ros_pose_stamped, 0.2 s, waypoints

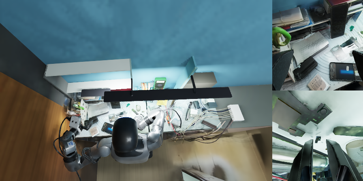R 205 -98 20, 32 -28 -91, 68 73 1, 18. L 161 274 258, 76 -30 -58, -36 -93 1, 82. Camera -25 -38 1046, 42 -2 -91, -6 -100 -1
right_pose: {position: {x: 0.2053, y: -0.0978, z: 0.0201}, orientation: {x: 0.360, y: 0.908, z: -0.074, w: 0.203}}
right_gripper: {position: 0.0178}
left_pose: {position: {x: 0.1606, y: 0.2744, z: 0.2579}, orientation: {x: 0.874, y: -0.162, z: 0.449, w: 0.088}}
left_gripper: {position: 0.0818}

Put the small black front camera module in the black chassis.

right_pose: {position: {x: 0.2080, y: -0.1015, z: 0.0142}, orientation: {x: 0.361, y: 0.907, z: -0.077, w: 0.204}}
right_gripper: {position: 0.0168}
